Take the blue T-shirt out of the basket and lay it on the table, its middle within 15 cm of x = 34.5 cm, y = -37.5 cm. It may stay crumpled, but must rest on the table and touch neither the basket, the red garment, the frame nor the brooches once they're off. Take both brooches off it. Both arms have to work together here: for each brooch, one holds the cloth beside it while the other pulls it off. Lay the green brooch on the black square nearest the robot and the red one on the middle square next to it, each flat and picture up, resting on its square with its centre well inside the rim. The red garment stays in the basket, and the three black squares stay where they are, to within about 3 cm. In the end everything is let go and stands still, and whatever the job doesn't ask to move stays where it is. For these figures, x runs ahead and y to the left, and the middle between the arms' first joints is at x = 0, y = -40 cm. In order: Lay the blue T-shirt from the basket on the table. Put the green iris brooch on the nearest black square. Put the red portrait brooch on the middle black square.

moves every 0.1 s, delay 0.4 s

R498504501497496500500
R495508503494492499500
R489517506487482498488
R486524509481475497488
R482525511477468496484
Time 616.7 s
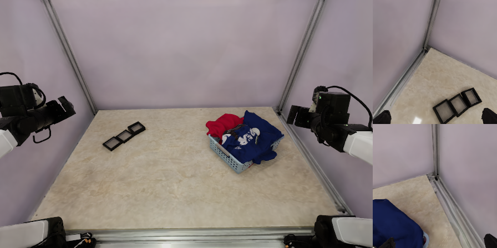C540 R613604392531540586594501466092 L381594390479543588589471535092

R477522512477464496491
R474521511477461497486
R473524509476460497491
R473526507476460497486
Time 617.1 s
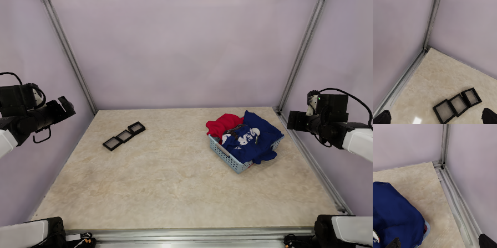C540 R611612392520552583598497479079 L381594390479543588589471535092

R473526505475460498491
R476523501478463498489
R480519499480467499494
R485511494486476500500
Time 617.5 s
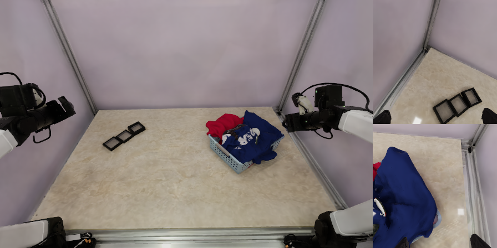C540 R606621397496572570599493513062 L381594390479543588589471535092

R489503493491484501500
R492497493496490502500
R494493496499493502500
R495492499500495502500
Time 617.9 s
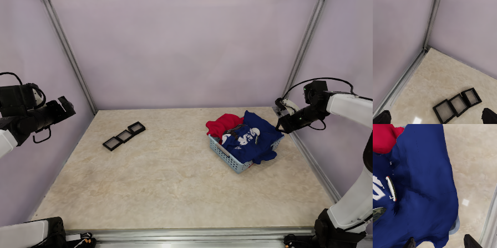C540 R600630400479586547590498544050 L381594390479543588589471535092

R496492501501496502500
R496492502501497502500
R497493503501498502500
R498497501
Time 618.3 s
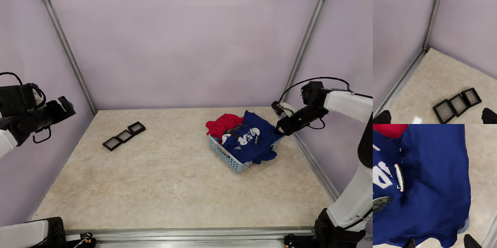C540 R599632398476589540585500552050 L381594390479543588589471535092

hold
hold
hold
hold
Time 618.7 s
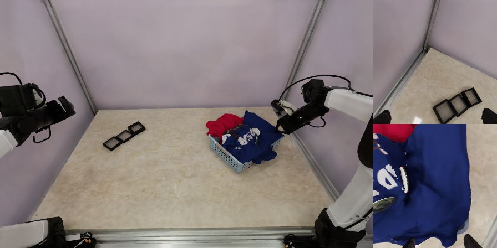C540 R598629398474588540584501554050 L381594390479543588589471535092

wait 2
R499509503500499500500
R496518506
R493530510501497500500
R490537512501496500500
R489539511501495500500
R489527509502496500500
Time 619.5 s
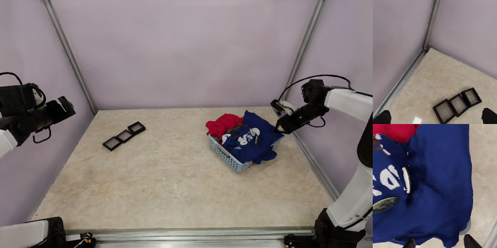C540 R597630398473588539584502555050 L381594390479543588589471535092

R490521507503496500500
R491517506503497500500
R492519505502497500500
R492521503
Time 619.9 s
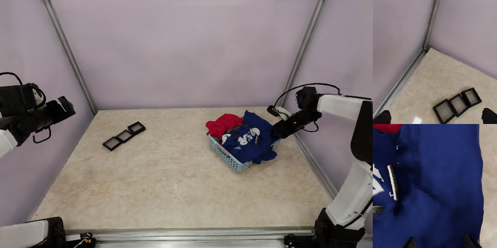C540 R597640401472589537583503556050 L381594390479543588589471535092

R492519501
R492514500
R492513500
R492514499
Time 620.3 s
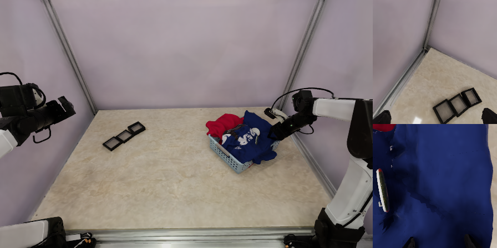C540 R596644403471588538582502557050 L381594390479543588589471535092

R493516498
R493516498
R493514497500499500460
R494513496499499499460
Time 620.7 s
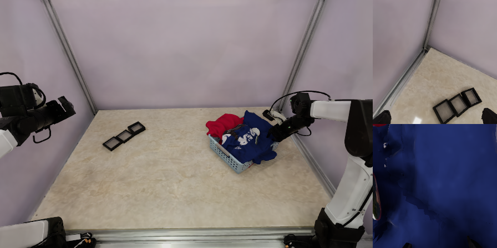C540 R595647404471588539582502558050 L381594390479543588589471535092

R495513495498499499466
R497513494498500499488
R497513494498500499489
R497513494498500499489
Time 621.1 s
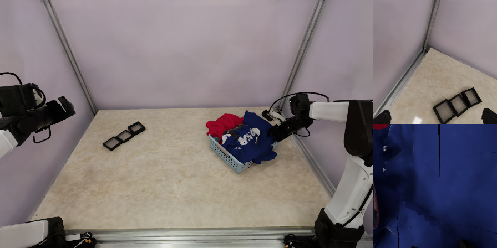C540 R595648405470587540581501558023 L381594390479543588589471535092

R497512494497500499489
R497512494497500499490
R498512494497500499490
R497512494497500499490
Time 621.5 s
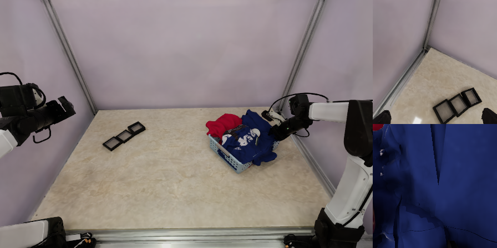C540 R594648405470586541581501559011 L381594390479543588589471535092

R497512493496500499490
R498511493497500499490
R498512493496500499490
R497512493496500499490
R497512493496500499490
R498512493496500499490
R498512493496500499490
R498512493496500499490
R498512493496500499490
R498511494496500499490
R498512493496500499490
R497512493496500499490
R497512493496500499490
R498512493496500499490
R498512493496500499490
R498512493496500499490
R497505495496500499490
R496498497497500499490
R494484501497500499490
R492470505496500499490
R492468505497500499490
R492460507
R490457505
R489454506
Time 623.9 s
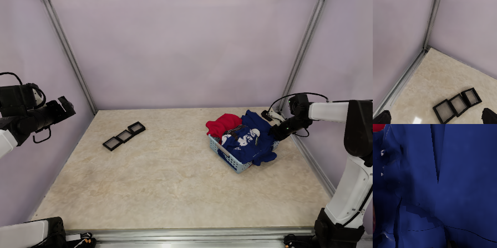C540 R594647405470587540581501559011 L381594390479543588589471535092

R486450507
R486449505
R487449503499503501490
R492460502500504501490
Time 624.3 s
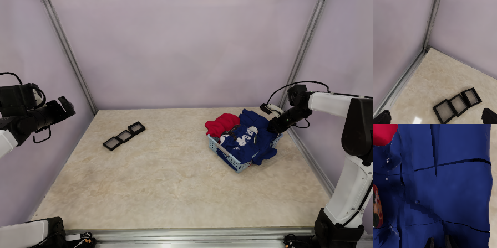C540 R592638408471588538580501560011 L381594390479543588589471535092

R492459500501504501490
R491458499501504501490
R487448500503504501490
R489453502504504501490
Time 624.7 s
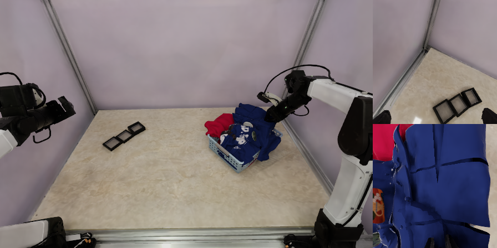C540 R586625410469587537578501562011 L381594390479543588589471535092

R489454499504504502490
R489455497504505503490
R486449497505505504490
R488454497506504503490
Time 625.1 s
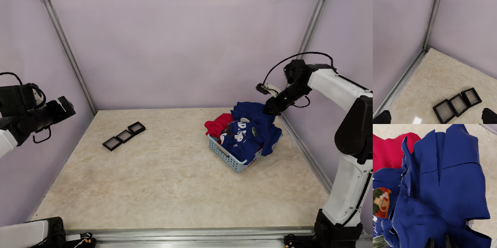C540 R582615410468587538578502562011 L381594390479543588589471535092

R486452495507504504490
R485453493508504505490
R482446492509504507490
R485449493510503506490
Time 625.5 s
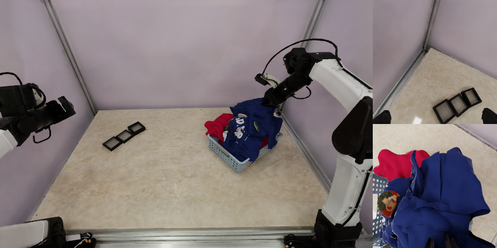C540 R578604410467585541579501562011 L381594390479543588589471535092

R485444491512503508490
R484443489513503509490
R480435485515503511490
R482433485516502510490
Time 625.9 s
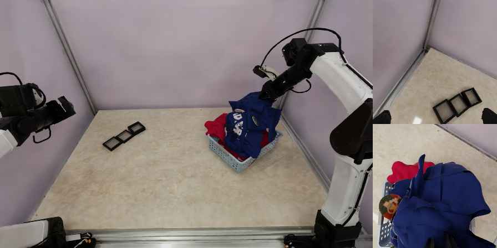C540 R573596409464583544579502561011 L381594390479543588589471535092

R482424484520502512490
R482421485521502513490
R479420484522502514490
R483430488520502512490
